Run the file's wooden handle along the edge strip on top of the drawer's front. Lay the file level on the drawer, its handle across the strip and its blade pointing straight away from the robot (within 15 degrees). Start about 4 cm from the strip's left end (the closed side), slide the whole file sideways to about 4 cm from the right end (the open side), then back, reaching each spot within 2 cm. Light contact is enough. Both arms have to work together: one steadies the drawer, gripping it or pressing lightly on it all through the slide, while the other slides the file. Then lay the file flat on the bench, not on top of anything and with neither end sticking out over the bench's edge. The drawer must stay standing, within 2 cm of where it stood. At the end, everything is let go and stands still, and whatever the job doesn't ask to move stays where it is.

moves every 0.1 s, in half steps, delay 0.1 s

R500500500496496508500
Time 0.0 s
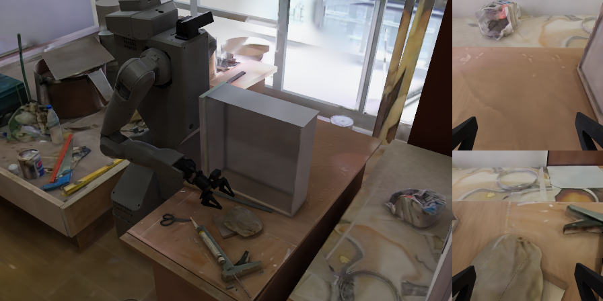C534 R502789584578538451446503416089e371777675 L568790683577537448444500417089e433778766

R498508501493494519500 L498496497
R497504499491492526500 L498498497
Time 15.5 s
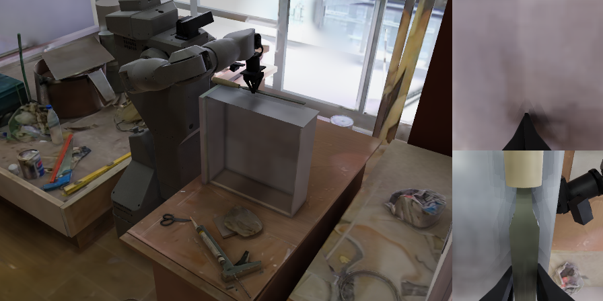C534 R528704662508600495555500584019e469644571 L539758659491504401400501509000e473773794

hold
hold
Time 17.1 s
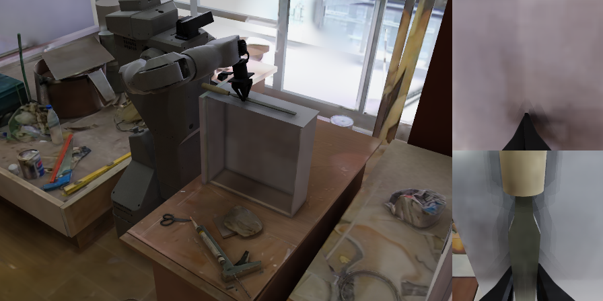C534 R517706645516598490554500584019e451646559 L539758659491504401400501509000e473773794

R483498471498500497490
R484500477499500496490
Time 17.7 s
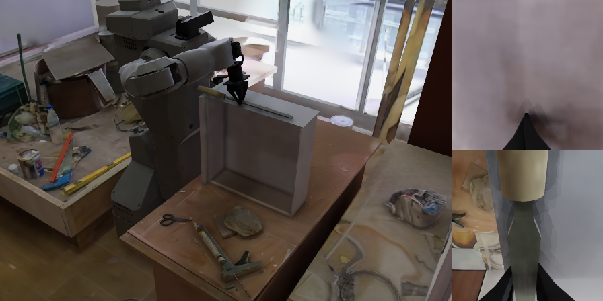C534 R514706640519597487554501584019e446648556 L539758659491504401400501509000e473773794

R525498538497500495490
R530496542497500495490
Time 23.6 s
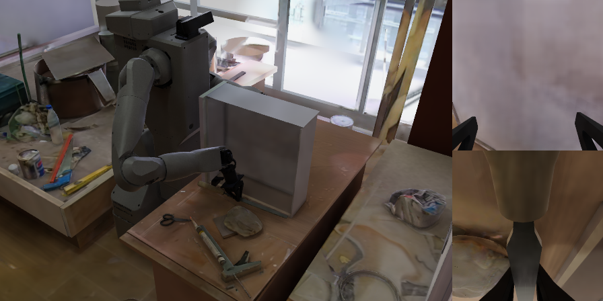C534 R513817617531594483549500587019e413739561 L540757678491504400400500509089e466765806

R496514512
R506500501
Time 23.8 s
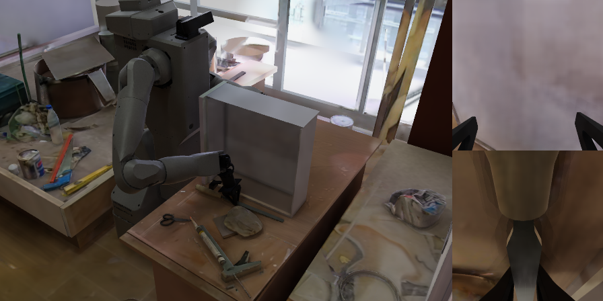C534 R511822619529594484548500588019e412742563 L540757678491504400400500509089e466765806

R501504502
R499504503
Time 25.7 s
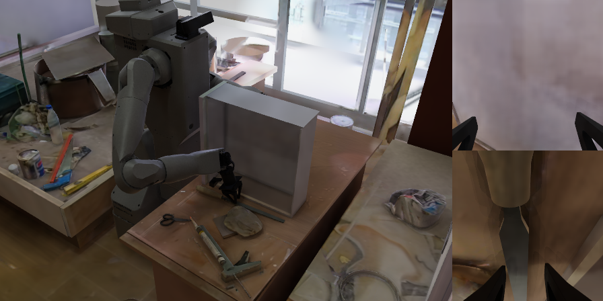C534 R511818621530594485547499588041e412741563 L540757678491504400400500509089e466765806

R499422484499500498532
R498432487499500498513
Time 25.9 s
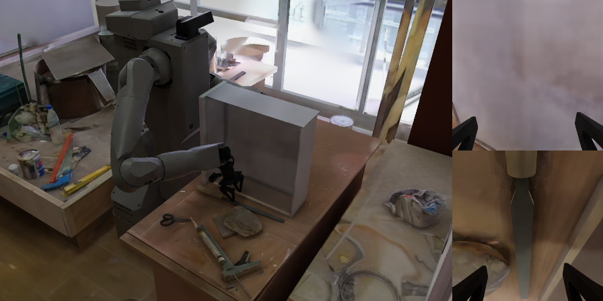C534 R511810619530594485547499588072e412739561 L540757678491504400400500509089e466765806

R495454489498500501505
R497466492
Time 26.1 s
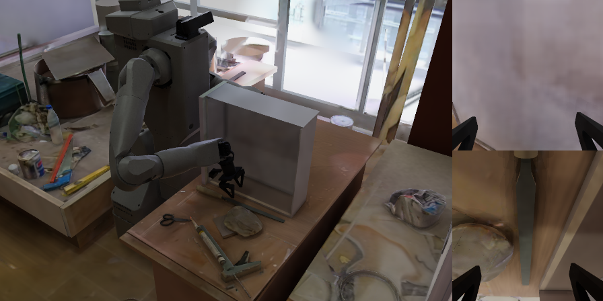C534 R511804618530594485547499588080e411736559 L540757678491504400400500509089e466765806

R498482494e493500500
R499492496e492504503
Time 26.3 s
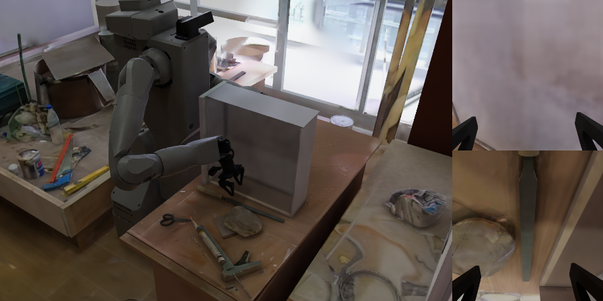C534 R511801618530594485547500588080e411735559 L540757678491504400400500509089e466765806

R496504498
R491508501
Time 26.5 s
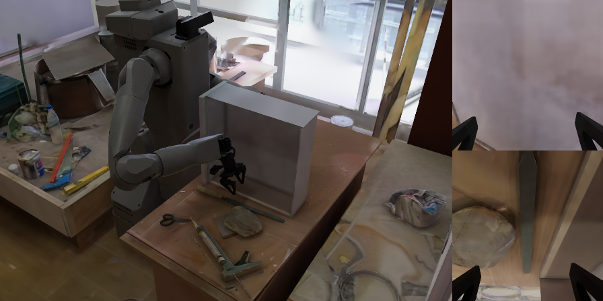C534 R512799617531594484548499588080e411736559 L540757678491504400400500509089e466765806

R494504499
R496502498
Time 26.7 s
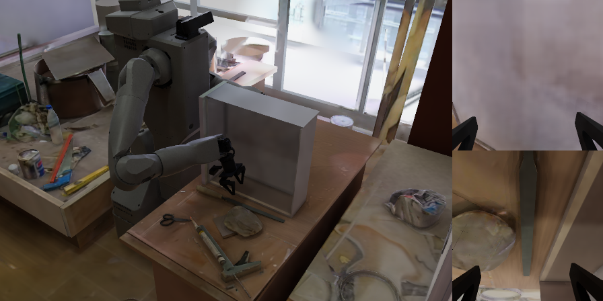C534 R512800617531594484547499588080e411736559 L540757678491504400400500509089e466765806

hold
hold
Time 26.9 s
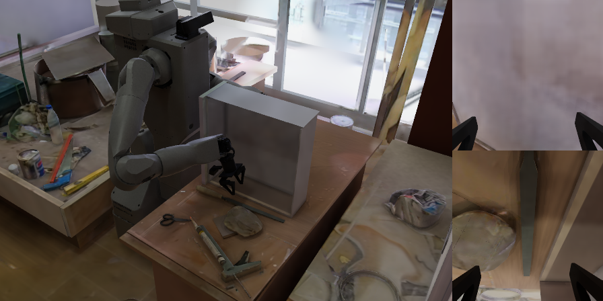C534 R512800617531594484547499588080e410736559 L540757678491504400400500509089e466765806

hold
hold
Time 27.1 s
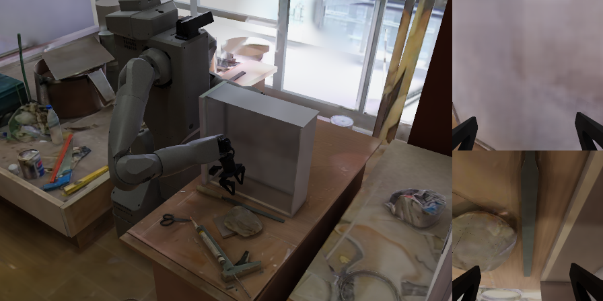C534 R512800617530594484548500588080e410736559 L540757678491504400400500509089e466765806

hold
hold
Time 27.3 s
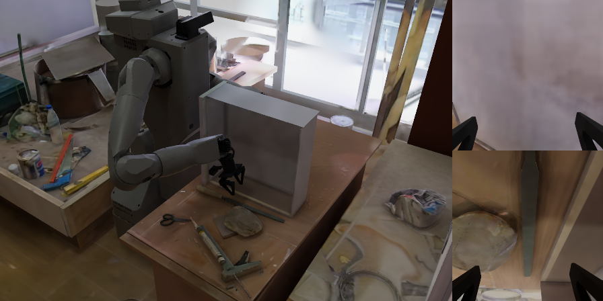C534 R512800617530594484548500588080e410736559 L540757678491504400400500509089e466765806

hold
hold
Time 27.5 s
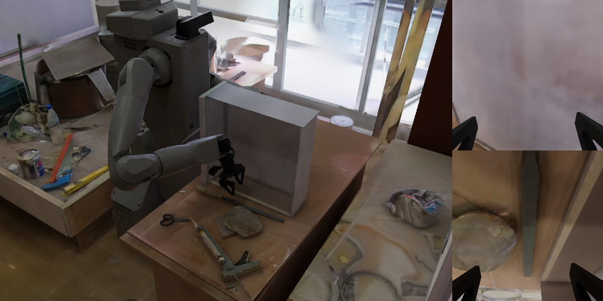C534 R511800617530594484548500588080e410736559 L540757678491504400400500509089e466765806

hold
hold
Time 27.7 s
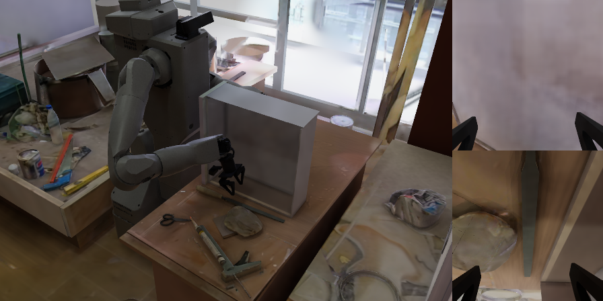C534 R511800617530594484548500588080e410736559 L540757678491504400400500509089e466765806

hold
hold
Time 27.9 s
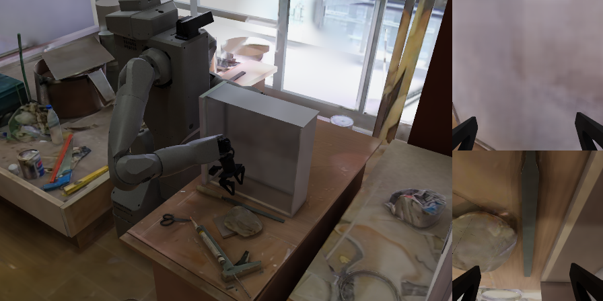C534 R511800617530594484548500588080e410736559 L540757678491504400400500509089e466765806

hold
hold
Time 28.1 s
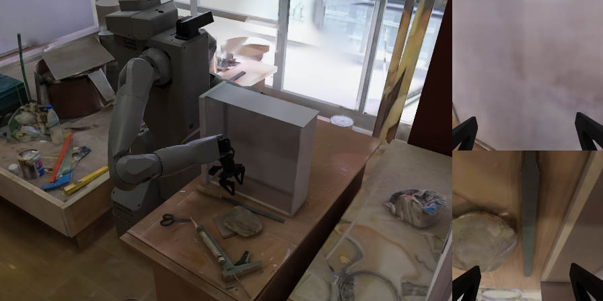C534 R511800617530594484548500588080e410736559 L540757678491504400400500509089e466765806

done
